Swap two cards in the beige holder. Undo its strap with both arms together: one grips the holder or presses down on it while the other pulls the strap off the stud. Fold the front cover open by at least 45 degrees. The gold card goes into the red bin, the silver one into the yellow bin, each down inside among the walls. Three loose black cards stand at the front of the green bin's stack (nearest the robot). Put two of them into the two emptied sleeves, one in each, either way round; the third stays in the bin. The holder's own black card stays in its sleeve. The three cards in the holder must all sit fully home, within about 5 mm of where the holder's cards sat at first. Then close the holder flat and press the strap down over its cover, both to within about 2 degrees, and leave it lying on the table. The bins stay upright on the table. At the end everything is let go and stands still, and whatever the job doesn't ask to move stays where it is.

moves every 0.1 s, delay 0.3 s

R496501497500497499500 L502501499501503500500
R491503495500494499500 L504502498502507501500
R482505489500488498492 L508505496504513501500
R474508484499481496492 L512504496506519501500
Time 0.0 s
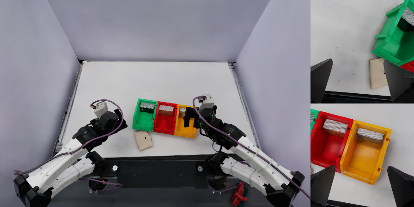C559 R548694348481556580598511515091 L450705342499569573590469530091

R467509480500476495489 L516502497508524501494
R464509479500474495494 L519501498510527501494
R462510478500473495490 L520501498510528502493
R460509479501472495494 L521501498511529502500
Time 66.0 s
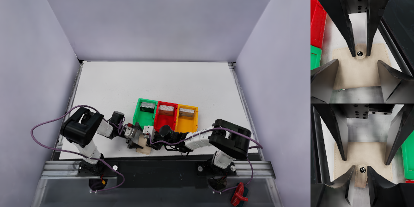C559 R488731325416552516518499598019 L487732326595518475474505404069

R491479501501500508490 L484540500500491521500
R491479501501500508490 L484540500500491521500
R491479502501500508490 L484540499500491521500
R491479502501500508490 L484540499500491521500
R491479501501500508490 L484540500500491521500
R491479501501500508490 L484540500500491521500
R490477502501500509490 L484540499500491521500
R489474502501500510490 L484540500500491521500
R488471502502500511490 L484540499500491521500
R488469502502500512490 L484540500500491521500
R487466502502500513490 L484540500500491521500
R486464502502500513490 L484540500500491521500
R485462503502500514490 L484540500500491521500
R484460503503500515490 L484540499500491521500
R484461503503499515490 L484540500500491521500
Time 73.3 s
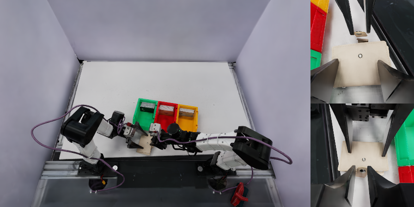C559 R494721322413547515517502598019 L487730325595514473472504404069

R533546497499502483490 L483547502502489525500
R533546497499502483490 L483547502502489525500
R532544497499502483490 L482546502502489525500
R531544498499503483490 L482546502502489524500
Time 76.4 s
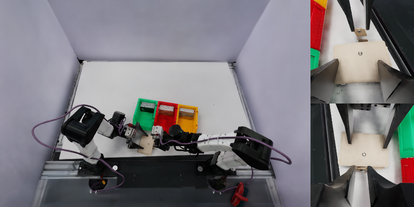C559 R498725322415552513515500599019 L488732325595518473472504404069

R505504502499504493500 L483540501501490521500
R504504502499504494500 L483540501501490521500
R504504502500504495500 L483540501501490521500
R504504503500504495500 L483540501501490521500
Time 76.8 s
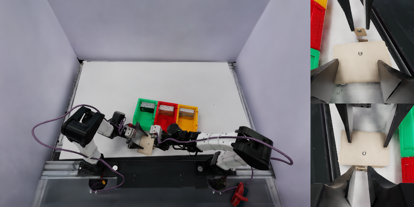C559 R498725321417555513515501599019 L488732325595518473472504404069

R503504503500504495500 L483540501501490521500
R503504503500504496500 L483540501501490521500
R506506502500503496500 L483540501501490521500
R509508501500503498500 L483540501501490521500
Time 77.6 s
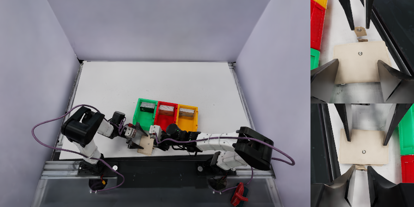C559 R498725321419557514517500599019 L488732325595518473472504404069

R516520498499501497500 L483540501501490521500
R517523498498500496500 L483540501501490521500
R516523498498500495500 L483540501501490521500
R517525498497500495500 L483540501501490521500
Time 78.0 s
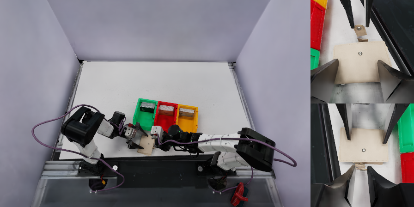C559 R499725321418555515518499598019 L488732325595518473472504404069

R518528497497500494500 L483540501501490521500
R518529497497500494500 L483540501501490521500
R519531497497501493500 L483540501501490521500
R520534497497501492500 L483540501501490521500
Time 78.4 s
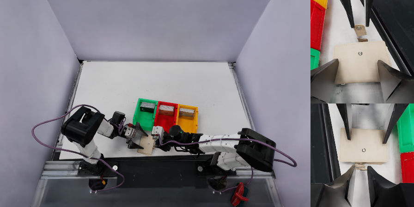C559 R500725321417553515517499598019 L488732325595518473472504404069

R520535497497501491500 L483540501501490521500
R520535497496501491500 L483540501501490521500
R521535497496501490500 L483540501501490521500
R522535496496501489500 L483540501501490521500
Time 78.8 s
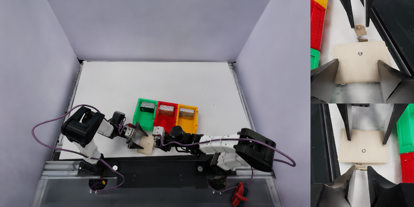C559 R499725321415550516517498598020 L488732325595518473472504404069

R523535496496501489500 L483540501501490521500
R523535496495501488500 L483540501501490521500
R523535496495501488500 L483540501501490521500
R523535496495501488500 L483540501501490521500
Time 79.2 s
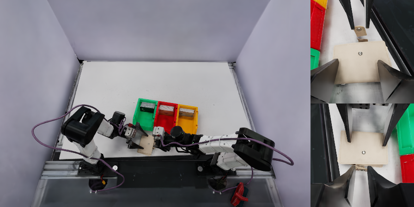C559 R499725321414549516517498599019 L488732325595518473472504404069

R523535496495501488500 L483540501501490521500
R523535496495501488500 L483540501501490521500
R523535496495501488500 L483540501501490521500
R526534496494501486500 L483540501501490521500
R529534496493502483500 L483540501501490521500
R532534495492502482500 L483540501501490521500
R535533495492502481500 L483540501501490521500
R537535494493502483500 L483540501501490521500
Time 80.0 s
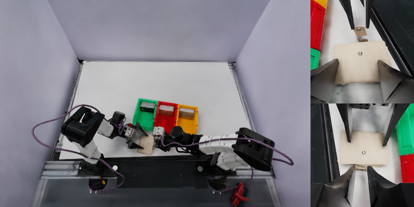C559 R499725321414549516517498599019 L488732325595518473472504404069

R537536494493502484500 L483540501501490521500
R536537495494501486500 L483540501501490521500
R536539494495501487500 L483540500501490521500
R536540494496501487500 L483540500501490521500
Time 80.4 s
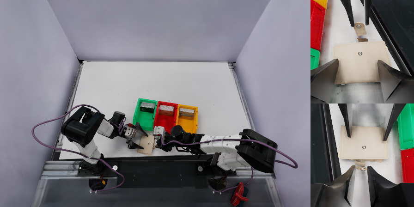C559 R502726321417554515518500598020 L488732325595518473472504404069

R535541494496501487500 L483540500501490521500
R531538495497501487500 L483540500501490521500
R530537495497501488500 L483540500501490521500
R528536496497501488500 L483540500501490521500
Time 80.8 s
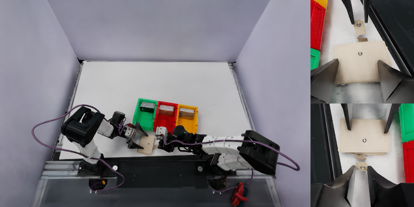C559 R504727320417555514518502598020 L488732325595518473472504404069

R527536496497501489500 L483540500501490521500
R526535496497501490500 L483540500501490521500
R523530496498501491500 L483540500501490521500
R521526496498501492500 L483540500501490521500
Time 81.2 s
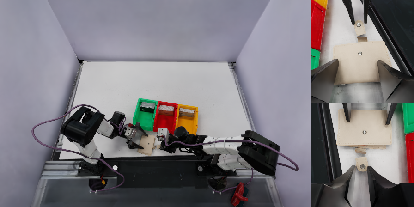C559 R507731320419557514518502598020 L488732325595518473472504404069

R520524497497501492500 L483540500501490521500
R520524496497501492500 L483540500501490521500
R520524496497501491500 L483540500501490521500
R520524496497501491500 L482540500501490521500
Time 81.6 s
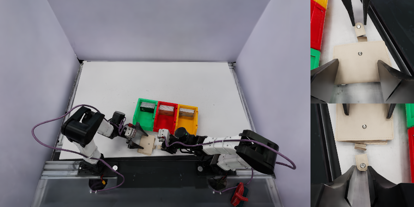C559 R509733320420558514518501598020 L488732325595518473472504404069

R520524496497501491500 L483540500501490521500
R520524496497501491500 L483540500501490521500
R520524497497501492500 L483540500501490521500
R520524497497501491500 L483540500501490521500
R520524496497501491522 L483540500501490521500
R520524496497501492522 L483540500501490521500
R518522496497500493517 L483540500501490521500
R507513492497497497500 L483540500501490521500
R505510491497497497500 L483540500501490521500
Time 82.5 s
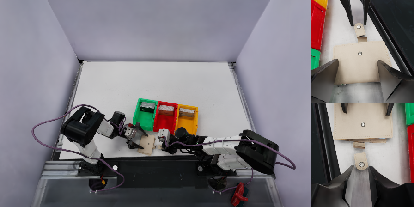C559 R511734320422560516520501598032 L488732325595518473472504404069

R505510490496497497500 L483540500501490521500
R506510490496497497500 L483540500501490521500
R506510490496497497500 L483540500501490521500
R506510491496498497500 L483540500501490521500
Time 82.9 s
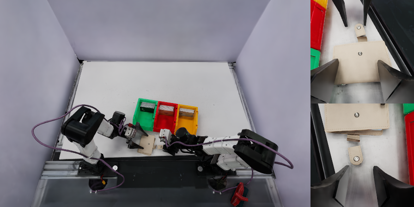C559 R512736321423562517521499598041 L488732325595518473472504404069

R506505491496498497500 L485534500501492518500
R505499491496498497500 L488527500501493515500
R504494491496498496500 L492518500501496510500
R501488492497498497500 L496509500501498505500
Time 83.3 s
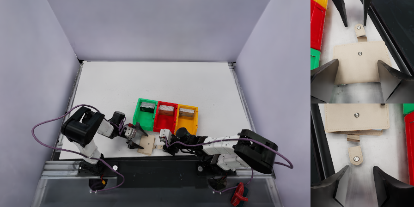C559 R512736321423561517521499598041 L488732325595518473472504404069

R496489492499503500493 L498501500500498505500
R490489494501509504493 L500493500501497505500
R484489494504515509486 L499486499501495510500
R481490494506519513490 L500480498501494513500
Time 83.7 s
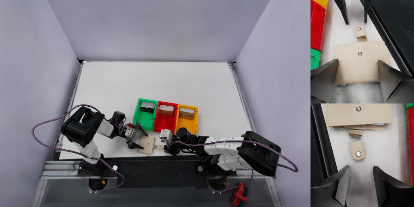C559 R514736320426565516521500598040 L488731325595518473472504404069

R480491497507523515484 L497480495498493518500
R480492500507526516490 L494484495496492520500
R481492501506527516486 L482493498494490521500
R500500500500500500500 L500500500500500500500
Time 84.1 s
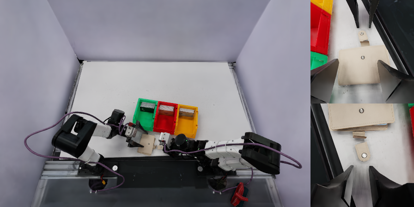C559 R512736317426562527531496595024 L488725326595523477474509404069

R500500500500500500504 L500500500500500500500
R511503505495496496509 L503502500
R508505497496496496506 L500498499
R501504489497494498500 L500496499
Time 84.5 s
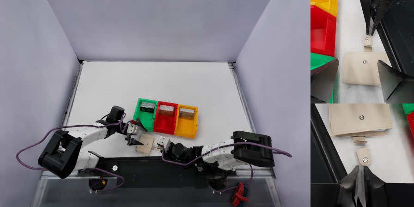C559 R510736318426557537540492591010 L488720327593530480476507403069

R501504489497495498500 L500499498
R500504488497495498500 L500499498
R501504489497495498500
R501504490497495498500
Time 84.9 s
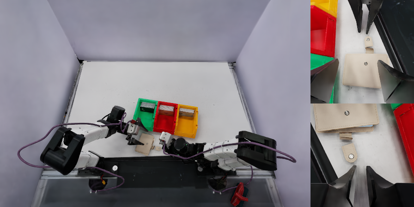C559 R512736321428558539542492590016 L488719327593530480476508403069

R500504491497496498500
R500504492497497498500 L499502499
R500503494498498499500 L499503499
R499502494498498499500 L499503499
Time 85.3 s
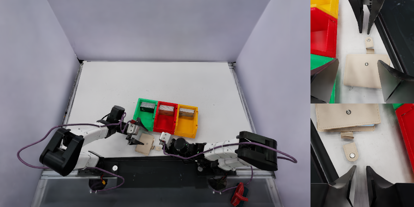C559 R512736320428558537540492591016 L488718327593530480476510403069

R499502494498498499500 L499502499
R499502494498498499500
R500502495
R500502497
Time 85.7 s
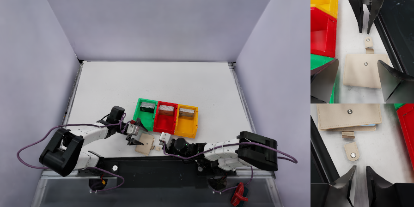C559 R512736320427558537540492591016 L488719327593530480476509403069

R500502497
R500502497
R500497498498499500493 L495500501500499502520
R500493498498499499493 L491500502500498503520
R500488499499500499490 L480499503499496505513
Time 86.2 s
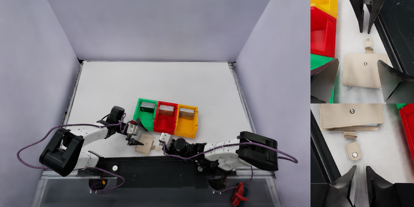C559 R512736319427559536539492592015 L488719326593530480476509403069

R499482503500502500493 L471498506499494508500
R495480505502503502494 L461496508499492510500
R490476508503505505500 L456495506499492512500
R486475510504505507500 L461498500498494511500
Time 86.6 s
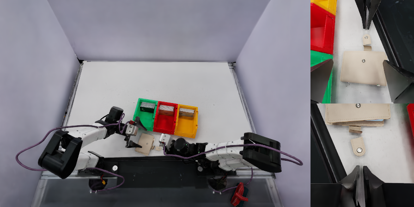C559 R514736316429564530535495594000 L484719327593532483480507402089

R480473512506509512500 L460499496497495512500
R475473512507512516500 L459498495496496513500
R473472512508513518500 L459496497497495512500
R470472515509516520500 L462495496497496511500
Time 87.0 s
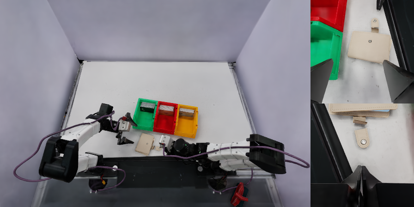C559 R516736314432568528533495594000 L472718331591541494490507401089

R470472517509518521500 L468498492496498510500
R470472518509519522500 L473498492495499508500
R475472519508517520500 L481497494496500506500
R476472518507518521500 L484497494496500505500
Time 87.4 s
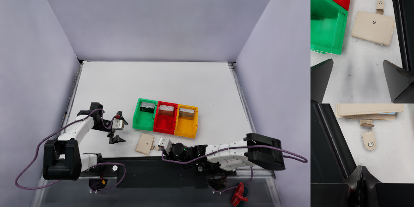C559 R512736311430564532537494593000 L461717333586551502498506400089

R476472517507518521500 L486496495496500504500
R474472515507518522500 L486496497496500504500
R476472516507516521500 L489496497497500503500
R478472516506516521500 L493496496497501501500
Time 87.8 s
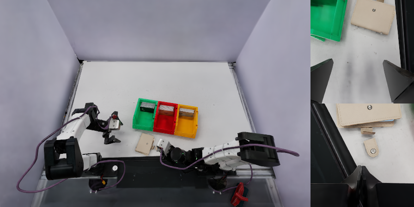C559 R509736311429559539544493590000 L455717332583555503500505400089

R479472515506516520500 L496496495497501500500
R478472514506516521500 L498496496497501500500
R479472514505516520500 L498496497497501500500
R481472514504514519500 L498496497497501500500
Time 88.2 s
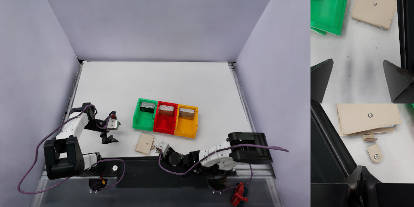C559 R506736310429553545550493587000 L453717332582557504501505400089

R483473515503513517500 L499496497497501500500
R484473514503511516500 L499497498497500500500
R485473514503510515500 L499498497
R485473514503509515500 L500499498
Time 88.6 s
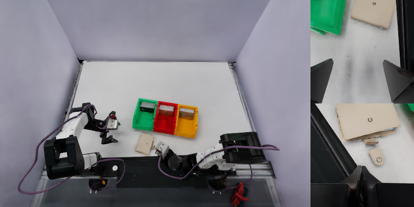C559 R504736310429549550554493584000 L453716332582557503500504400089

R485473513503509515500
R485473512503508514500
R485475511502507513500
R486477508501505512500
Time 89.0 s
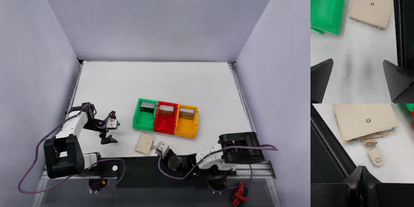C559 R504736311429548552556493583000 L452716332582557502500502400089

R488481505501503510500
R492487502500502507500
R495492501500501504500
R497496500
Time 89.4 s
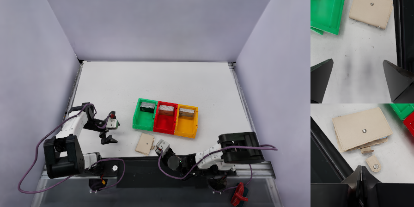C559 R501731313428541557561496579000 L452716331582557502500502400089

R499498500
hold
hold
R498502499500498500500
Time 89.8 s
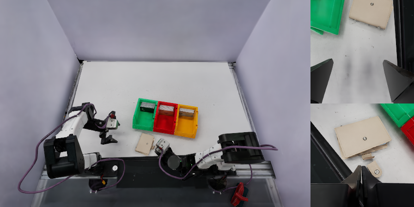C559 R500729313428538558562498579000 L452716331582557502500502400089

R496505498
R494508498500497500500
R493511497500496499500
R493512497501496499500
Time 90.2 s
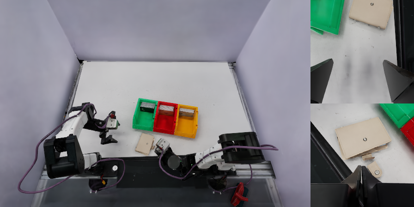C559 R500728313427537558562500578000 L452716331582557502501502400089

R492510496501495499500
R492509496501495499500
R493508496500496499500
R495508496500496499500
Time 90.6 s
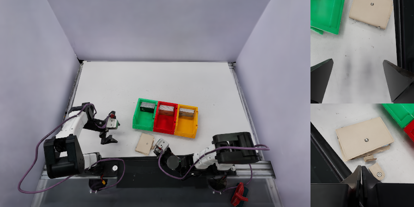C559 R498731314427537558562500579000 L452716332582557502501502400089

R497510497500496499500
R498511497500497498500
R499512497500497498500
R500510497500497497500
